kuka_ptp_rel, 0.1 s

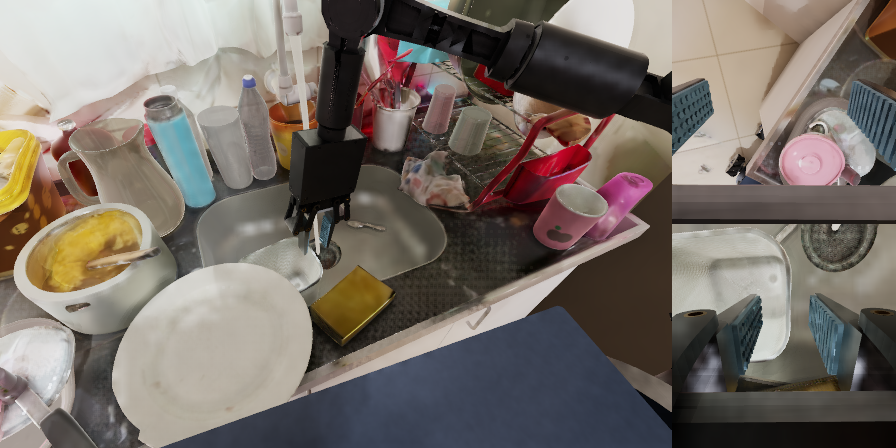R joints 16 69 -74 109 94 44, 444 -111 139, -3 14 -99, 18 -97 -14, 33. L joints -56 1 -106 78 -127 119, 351 500 303, 30 1 -95, 62 -76 19, 84. Torso joints 54. Base. Head -19 47. Camera 102 -22 573, 63 -24 -74, -32 -95 3

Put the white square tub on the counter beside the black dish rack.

R: PTP_REL {A1 -0.50, A2 0.00, A3 -0.07, A4 -0.23, A5 -0.35, A6 -0.13}
R: GRIP(35.2)
